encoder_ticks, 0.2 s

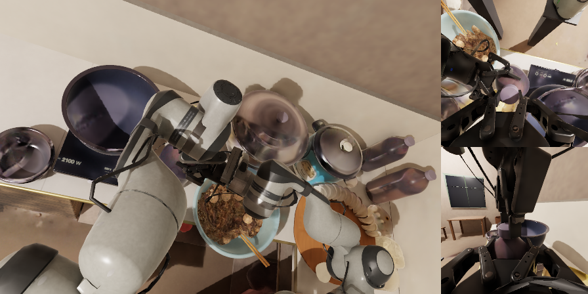R joints 121 -94 -88 -143 49 193 -141, 477 82 279, 26 96 -8, 97 -26 1, 77. L joints 25 -9 -49 -121 -7 116 146, 474 75 321, 0 1 -100, -22 98 0, 46. Camera 76 227 1175, 44 -26 -86, 13 -93 34
3420,974,1046,417,2600,4243,446,77,2332,1949,1494,670,1965,3368,3710,46

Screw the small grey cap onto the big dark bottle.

3423,976,1041,416,2602,4244,447,77,2330,1950,1493,665,1964,3374,3707,6
